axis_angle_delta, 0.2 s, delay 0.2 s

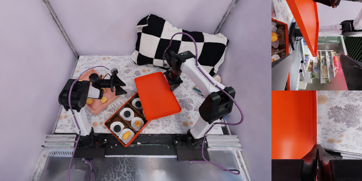R 283 -194 182, 10 1 -100, 24 -97 1, 2. L 292 97 182, 0 -100 1, 2 1 100, 88. Camera -122 12 857, 51 2 -86, 1 -100 -2

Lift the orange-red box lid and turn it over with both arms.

right position: 0.9 6.4 2.0; rotation: 0.08 -0.25 -0.97 15.4; gripper: 0.0
left position: 0.0 0.0 0.0; gripper: 8.9
